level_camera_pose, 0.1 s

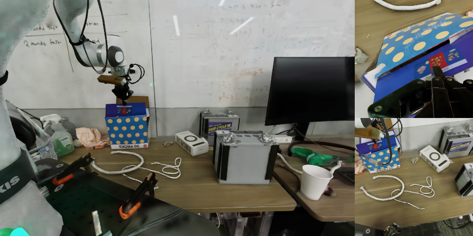R -313 180 836, -5 97 23, -96 -11 26, 0. Camera 492, 0 31 95, 100 1 0
R422545459495597523404489526000

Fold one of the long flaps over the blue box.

R422550470497598517400496509000
